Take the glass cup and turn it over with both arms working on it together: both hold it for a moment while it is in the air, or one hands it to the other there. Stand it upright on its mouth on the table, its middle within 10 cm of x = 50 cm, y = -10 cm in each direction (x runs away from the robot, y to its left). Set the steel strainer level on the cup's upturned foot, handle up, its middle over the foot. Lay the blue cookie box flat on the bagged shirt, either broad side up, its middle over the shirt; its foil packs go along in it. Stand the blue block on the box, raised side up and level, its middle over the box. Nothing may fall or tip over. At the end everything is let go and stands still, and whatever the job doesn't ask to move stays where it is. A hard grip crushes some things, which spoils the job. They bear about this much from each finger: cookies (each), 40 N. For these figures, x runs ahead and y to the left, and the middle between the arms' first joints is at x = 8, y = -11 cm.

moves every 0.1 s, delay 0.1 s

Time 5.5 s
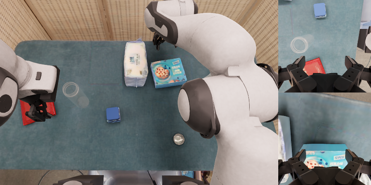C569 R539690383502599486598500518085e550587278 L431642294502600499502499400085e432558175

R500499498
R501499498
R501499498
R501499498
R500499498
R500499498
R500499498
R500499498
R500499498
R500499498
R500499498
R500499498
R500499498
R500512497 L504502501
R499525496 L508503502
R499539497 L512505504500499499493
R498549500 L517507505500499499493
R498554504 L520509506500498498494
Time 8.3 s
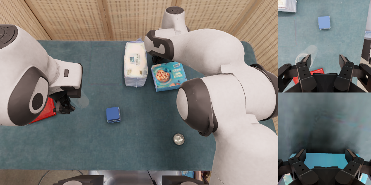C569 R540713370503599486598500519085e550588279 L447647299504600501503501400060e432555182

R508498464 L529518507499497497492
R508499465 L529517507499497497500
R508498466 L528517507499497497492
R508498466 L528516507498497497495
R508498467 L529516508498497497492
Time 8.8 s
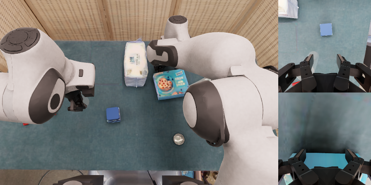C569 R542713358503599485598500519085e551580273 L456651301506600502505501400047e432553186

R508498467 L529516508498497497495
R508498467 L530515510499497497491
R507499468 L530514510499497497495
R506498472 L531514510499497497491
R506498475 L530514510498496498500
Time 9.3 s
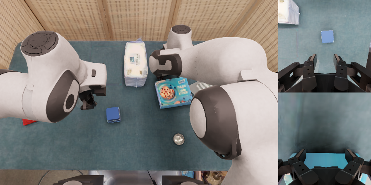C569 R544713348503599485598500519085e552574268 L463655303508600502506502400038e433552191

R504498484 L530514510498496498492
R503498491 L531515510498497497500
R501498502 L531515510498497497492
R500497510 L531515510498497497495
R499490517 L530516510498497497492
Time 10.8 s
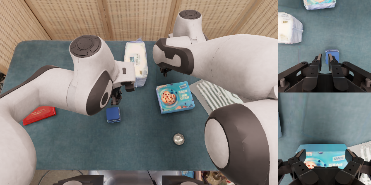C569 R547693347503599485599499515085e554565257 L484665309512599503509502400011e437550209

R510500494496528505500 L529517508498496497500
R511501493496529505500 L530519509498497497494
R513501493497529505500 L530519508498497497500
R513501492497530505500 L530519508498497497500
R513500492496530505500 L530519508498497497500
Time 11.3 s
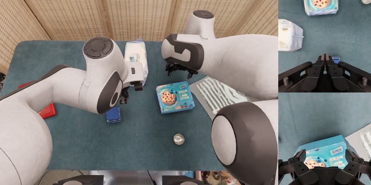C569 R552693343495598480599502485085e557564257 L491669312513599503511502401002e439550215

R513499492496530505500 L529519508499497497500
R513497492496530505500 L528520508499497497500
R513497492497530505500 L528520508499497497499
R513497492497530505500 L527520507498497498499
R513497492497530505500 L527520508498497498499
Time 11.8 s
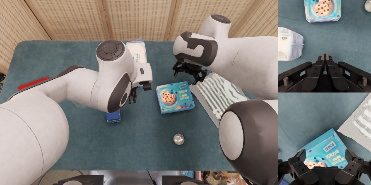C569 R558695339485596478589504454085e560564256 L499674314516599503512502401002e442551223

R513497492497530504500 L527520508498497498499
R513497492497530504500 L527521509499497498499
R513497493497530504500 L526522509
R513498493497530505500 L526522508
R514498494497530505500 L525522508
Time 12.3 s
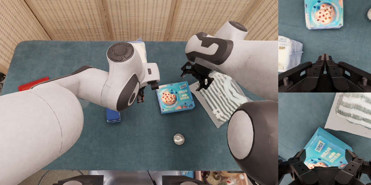C569 R564695335475595480569503427085e562563254 L506679316518598503514500401002e444553230

R515498495497531504500 L525522508499498499499
R515498495498531504500 L525522509
R514498496498531504500 L525523509
R514498496498529504500 L524523508500498499499
R510497499499523503500 L519519507
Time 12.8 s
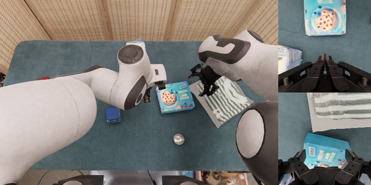C569 R570696330465592484541500409085e565562252 L513684318519598503515500401002e447556238

R508497501500518502500 L517517506
R505496504501515501500 L515515505
R503496505501514501500 L514514505
R503496505501513501500 L514513505500498500499
R503496506502511501500 L511512505
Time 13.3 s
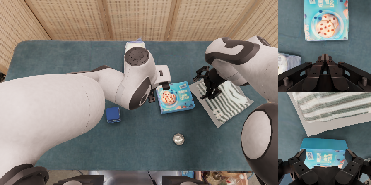C569 R573697328462592488526498404085e566561251 L518688319520598503516500401002e449558243

R503496507502509501500 L510512505
R502496507502507501500 L510513505
R501496507502507501500 L510513505
R501496508502506501500 L509512504
R501496508502506501500 L507510504
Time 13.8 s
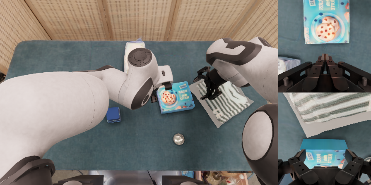C569 R573697328461592489523498403085e566561250 L520690320520598503516500401002e450559245

R501497506502505501500 L505509504
R501497504501503501500 L504508504
R501499502 L504507503
L504507503
L504507502
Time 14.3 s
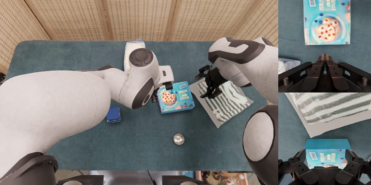C569 R574696329460591492518500402085e566561250 L521691320520598503517500401002e451560246

L503505502
L502503501
hold
hold
L499498500
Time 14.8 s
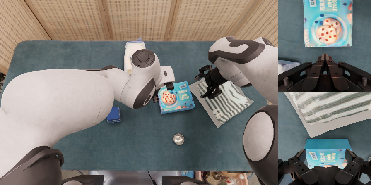C569 R574696329460591492518500402085e566561250 L522693321520598503517500402002e452561248

L499498499
L498498499
L498498499
L498498499
L498499499
L498499499
L498498499
L499498499
L499499499
L499499499
L499499499
L499499499
L499499499
L498499498
L498500498
L498500498
L498501498
L498501498
R500506498500500504500 L499506496499499504499
R499511495499500508500 L499510494498499508499
R500526495499500509500 L501524493498499508499
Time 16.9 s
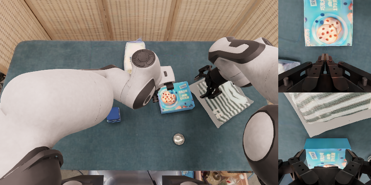C569 R573696329458591492518499402085e567561251 L521693320518598504517500402002e452561248

R502539496499499508500 L504535494498500507499
R502539500499499506500 L506537497498500505499
R501541503500499503500 L506543500498500503499
R501540507 L508545505
R497528508 L513535509
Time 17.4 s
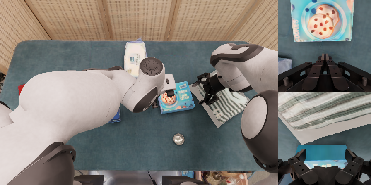C569 R573707325451586490517498402085e570566257 L520702316509600502517500402002e455564250

R493517507 L518525511
R490507506 L523515513
R489500505 L525508513
R488499504 L525506513
R488499502 L524507512
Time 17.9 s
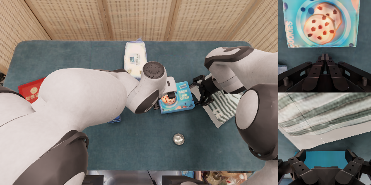C569 R570713326450586489518498402085e570569261 L523707317510600502517500402002e458567254

R487499500 L522509511
R485499498 L521510510
R482499496 L522510510
R479498495 L526510511
R479492495 L526504511
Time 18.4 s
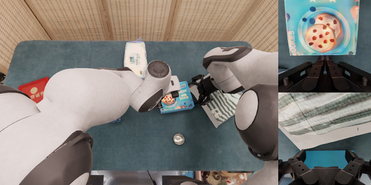C569 R569714327451586490518499402085e570569261 L526707318509600502518500402002e460568254

R480486495 L527497511
R481476495 L528486511
R482466495 L529476511
R483458494 L530467510501500497499
R484453492 L530460508501500496499
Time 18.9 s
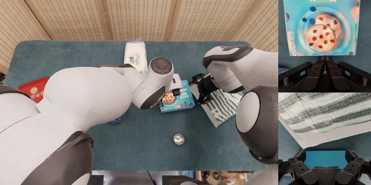C569 R569711328452587492518501402085e569568260 L526704319507600501518500402002e460568254

R484455489 L530461505501500496499
R484459487497499501500 L531465502500500496499
R484471485496499501500 L530476501500499495499
R484480485496499500500 L530486500499499495499
R484487485496499500500 L530494500499499495499
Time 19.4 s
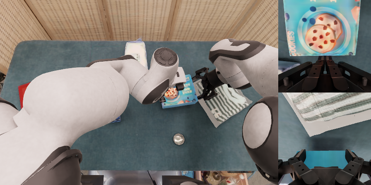C569 R570700330451587494517503402085e568563254 L526693321506600503517502402002e457564249

R483491485496499500500 L530497500499499495499
R483491485496499500500 L530498500499499495499
R483491486496499500500 L530497501499499495499
R483490486496499500500 L530497501499499495499
R483490486496499500500 L530497501499500495499
R495490487496500500500 L542497503499501493499
R507490488497501499500 L554497505500502491499
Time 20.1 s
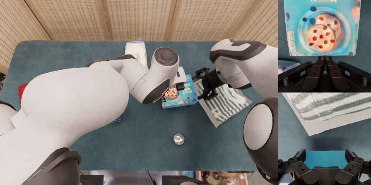C569 R570700329451587494517503401085e569563253 L527693320505600502517501402002e457564249

R521491489497502499500 L568497507500503489499
R531491491497502500500 L578500510500503487499
R531490493497502500500 L578503511500503487499
R532491496498501501500 L579505513499503487499
R532494499498500501500 L580507513499503487499
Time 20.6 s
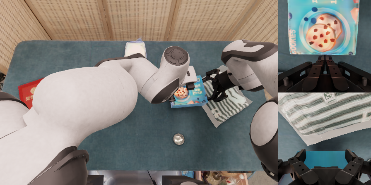C569 R583699327452588496511501401085e571563252 L539690321511599503514502401002e460566250

R528497500498500501500 L576506513499503487499
R529500501497500501500 L579506513499504486499
R531501501497500501500 L580505513499504486499
R528501501497499501500 L578504512499504486499
R529501502497499501500 L580503512499505485499
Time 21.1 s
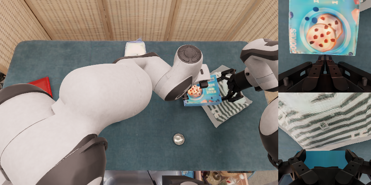C569 R599698328453588499506502400085e576565253 L555692324518598503511501401002e465572256

R531500502497499501500 L581502512499505485499
R527500502497499501500 L578502512499505485499
R529500502497499502500 L580502512499505485499
R530500502497500502500 L581502511499505485499
R526500502497499502500 L578502510499504485499
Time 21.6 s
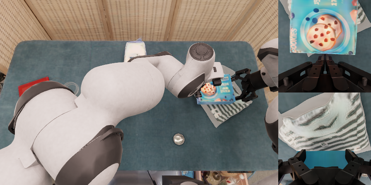C569 R616698328454589501501502400085e582569256 L571692326526597503506501400002e471580261

R525505502497499502500 L577506510499504485499
R522508502497499502500 L574509509498504486499
R511508502497498502500 L564509508498504487499
R500513501497497502500 L553515506498503489499
R490516501497496503500 L543518504498502490499
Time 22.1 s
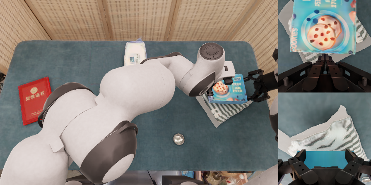C569 R631701329455589503497502400085e588574259 L586694329533594502502502400002e477589264

R484517500497496503500 L537518502498501491499
R482515500498496503500 L535514502498501491499
R482512501499496503500 L535511503499501491499
R482510502499496503500 L534509504500501491499
R481508503500496503500 L534507505500500491499
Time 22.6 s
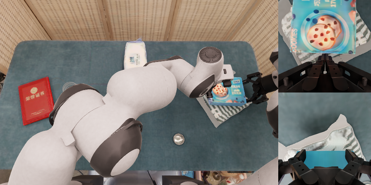C569 R632707328455589501497500400085e590579262 L588702328533595500501500400002e480595266

R480507503500496503500 L533506505500500490499
R480507503500496503500 L533506505500500490499
R480508503500497503500 L532507506501500490499
R480506503500497504500 L532506506501500491499
R479505502500497504500 L532506505500500491499
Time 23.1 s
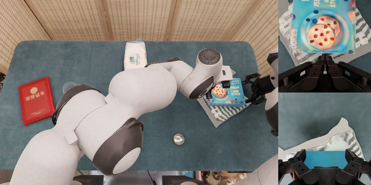C569 R633710328456590501498499400085e591580263 L588704328533594500501499400002e480596267

R479504502500497504500 L532505505500500491499
R479503502500497504500 L531505505500500491499
R479503502500497504500 L531505505500500491499
R479503502500497504500 L531505505500500491499
R479503502500497504500 L531505505500500491499
R479503502500497504500 L531505505500500491499
R479503502500497504500 L531505505500500491499
R485503502500497504500 L525504505500500491499
R492502501500497504500 L519504504500500491499
R502501501500497504500 L509503503500500491499
R511499500500497504500 L499502502500500492499
R514485499500497500500 L489500500500500493499
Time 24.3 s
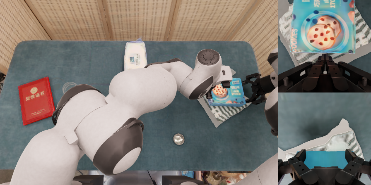C569 R634710329455589500498499400085e591580264 L589704328535594500501500400002e480596267

R516471500500497494500 L480497499499500494499
R514471500500498493500 L480496497499501496499
R507453498500498487500 L475478496498501497499
R501438495499499482500 L472460495498501497499
R486434491498499480500 L463447494499501498499
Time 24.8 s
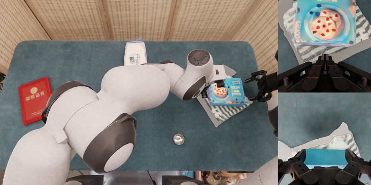C569 R638703330459591501500501400085e591578262 L583701329538592501502501400002e475591267

R470435488499500481500 L454441493
R455451483499499486500 L448450490498502502514
R449468479500499490500 L447462488497502504510
R453482477499500493500 L453474488497502504509
R455490477499500494500 L457481488497502504508
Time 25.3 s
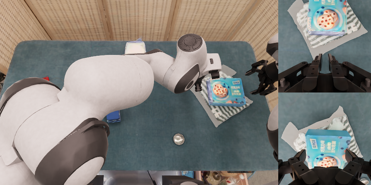C569 R627685330474596500502501400085e578564251 L568682330536593503502502400013e464576261

R456492478499500494500 L459484488497502503510
R454492481500500494500 L459484489497502503508
R464491484500500494500 L469488491497502502500
R462490485501500494500 L468486491498502502510
R461489485501500494500 L467484491498502502510
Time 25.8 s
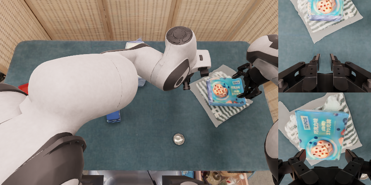C569 R611685326476597499503499400085e571559244 L554676329530595502502502400022e457567254

R456489484501499494500 L462482491497502502509
R464489486501499495500 L470485492497502501500
R462489486501499495500 L468483492498502502510
R461489485501500495500 L466483492498502502510
R457490484501500494500 L463482491498502502508
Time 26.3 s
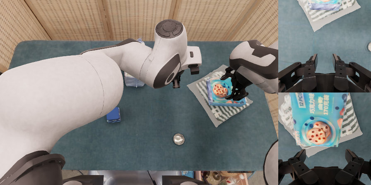C569 R597684324479598498504499400085e567555237 L541670328525597502502502400037e452561247

R465491486502500495500 L471485492
R463491486502499495500 L469484493498501502510
R461490486502499495500 L467484492498502502510
R457490485502499494500 L463482492498502503508
R466491487502500495500 L471486494
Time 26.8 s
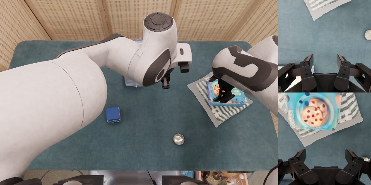C569 R583683321481598497505498400085e563553231 L529664326519598502502501400051e448557240

R464491486502500495500 L469485494498502501510
R463490486502500495500 L468485494498502501510
R458490485502499494500 L465485493498502502509
R467491488503499495500 L473488494
R465491487503499495500 L472487494498502501510
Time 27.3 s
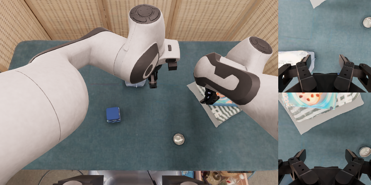C569 R568682319483598497506498400085e560551226 L516658326514599502502501400061e445554232

R464491487503500495500 L471487493498502501510
R459491486503500495500 L466487493498503502508
R468492488503500495500 L474489495499503501500
R466492487503499495500 L472489495499503501510
R465492487503499495500 L470489495499503502510
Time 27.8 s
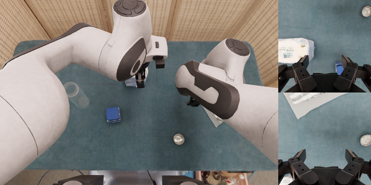C569 R553681316485599497507498400085e557551222 L504654325509600501503501400071e442552226

R460491486503499495500 L466489494499503503508
R469492488503499495500 L473491496499503502500
R467492488503499495500 L469491496499503502505
R466492488504500495500 L465491496500503502505
R461492488504500495500 L459490496500503503500
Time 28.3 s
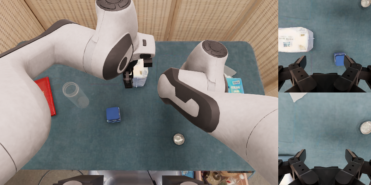C569 R539680313487599496508497400085e555550219 L493650323506600500503500400083e440551220

R470492489504500495500 L467492497500503502500
R469492489504499495500 L464491496500503501500
R469492489504499495500 L462492495499503501500
R464492489504499495500 L456492495499504501500
R470492491504500495500 L464493496499503500500
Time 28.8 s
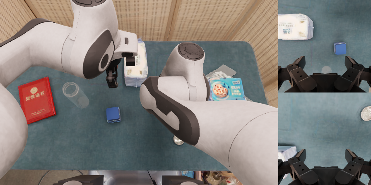C569 R523679310490599496509497400085e553550218 L478647322503600500503500400085e438550214

R467491492504500496500 L463494496500503500500
R465490493504499496500 L461495495500503500500
R460490494504499496500 L457495495500504500500
R469491495504499496500 L466496495500504500500
R467492495503499496500 L465497496500504500500
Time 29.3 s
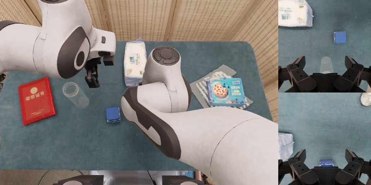C569 R510678307492600497510498401085e551550217 L464645322502600500504500400085e436550209

R465494495503500496500 L464498495500504501500
R460494495502500495500 L459499495499503501500
R467496497502500496500 L468500496499503500500
R464499497501499496500 L465500497500503500500
R462501498501499496500 L463500497500504500500
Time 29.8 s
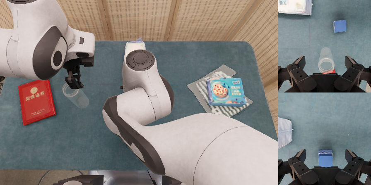C569 R497675304494600499511500401085e549550217 L450645320501600500504500400085e434550205

R457502497500499496500 L458500496500504500500
R456507497500499496500 L453499496500503500500
R458512497500499496500 L451499496500503500500
R462517499501499496500 L452499496500503500500
R469525500501499496500 L457503496500504501500
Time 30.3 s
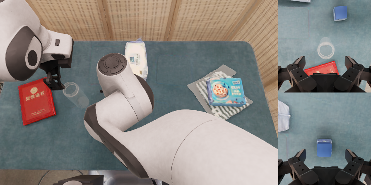C569 R483676301497600499513499401085e545551222 L433645319501600500504500400085e433550204

R475529502 L463505497500504501500
R479530503 L470507498500504500500
R483527504 L477507500500503500500
R487523505 L484509502501503500500
R490519505 L490511504501503500500
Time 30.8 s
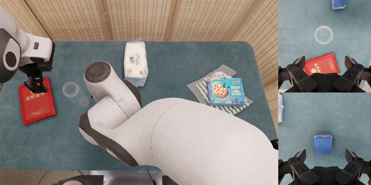C569 R476685300500600498514498401085e542554231 L420647317500600499504499400085e432550203

R492515505 L494512505501504500500
R494513504 L495512506501504500500
R494511504 L494512507501504500500
R494511504 L494512507501503500500
R494512504 L493512508501503500500
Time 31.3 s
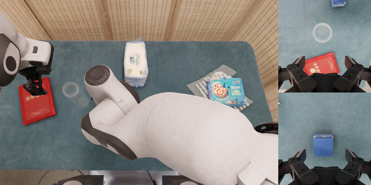C569 R475690300500600497513498401085e540556236 L419650316500600499503499400085e432550203

R495511504 L494511508501503500500
R495508505 L494509509501503500500
R496505505 L495507509501503500500
R496503505 L496506509501504500500
R496502506 L496505509501504500500
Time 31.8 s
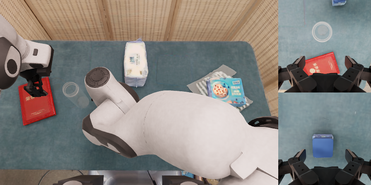C569 R474693300500600497514497401085e540557238 L418651316500600499504499400085e432550203

R496502506 L496505509501503500500
R497502504 L496505508
R498502502 L498504506
R499502501 L499502504
L501499503
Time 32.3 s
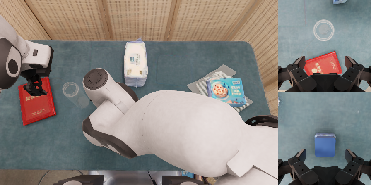C569 R473693301500600500514500401085e539557238 L417653317500600500501500400085e432550205

L501497503
L501496503
L502496502
L502498501
hold
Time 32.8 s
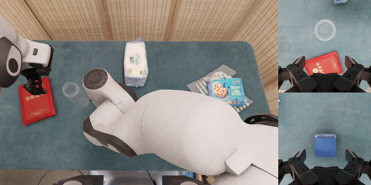C569 R473693301500600500513500401085e539557238 L417653319499600501500501400085e432550206

hold
L500500498
L500500498
L501500498
L501500498
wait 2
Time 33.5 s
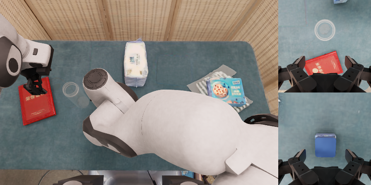C569 R473693301500600500513500401085e539557239 L417653318499600500501500400085e432550206

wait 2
R498509500500501500500
R496519500500502500500
R496530500
R497536499
R498537499
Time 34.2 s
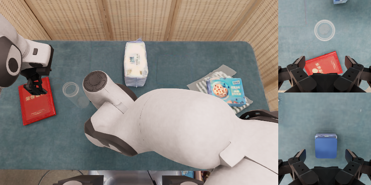C569 R473697301501600501512501401085e538558241 L417653318500600500501500400085e432550206

R498532500
R498523501
R497516502
R497512503
R497511503
